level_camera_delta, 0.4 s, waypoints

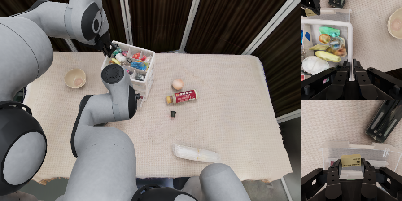R -110 743 309, 0 98 17, -98 -3 22, 38. L -197 619 473, 1 100 -1, -95 1 31, 5. Camera 842, 0 93 37, 100 -1 0

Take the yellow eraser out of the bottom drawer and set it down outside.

R540480465498488498462 L499509498500499500495
